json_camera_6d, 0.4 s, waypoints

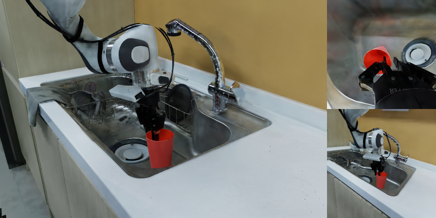R -36 87 918, 9 96 27, -60 -16 79, 32. Camera 663, 0 -92 -40
{"arm": {"position": [-0.036, 0.087, 0.918], "rotation": [-0.797, 0.232, -0.558, -0.597, -0.163, 0.785], "gripper": 0.032}}

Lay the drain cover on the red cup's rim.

{"arm": {"position": [-0.039, 0.061, 0.914], "rotation": [-0.797, 0.240, -0.555, -0.597, -0.172, 0.783], "gripper": 0.035}}
